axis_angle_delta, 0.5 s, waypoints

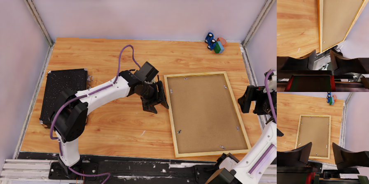R 220 -384 256, 84 12 -53, 12 -99 -4, 80. L 248 -62 121, 9 -55 -83, 9 -83 55, 55. Camera -171 12 950, 51 3 -86, 2 -100 -2

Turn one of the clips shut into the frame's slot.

right position: 3.0 1.2 -2.4; rotation: 0.52 0.58 -0.63 14.7; gripper: 7.0
left position: 0.5 6.6 3.3; rotation: -0.45 -0.86 0.25 10.9; gripper: 5.6
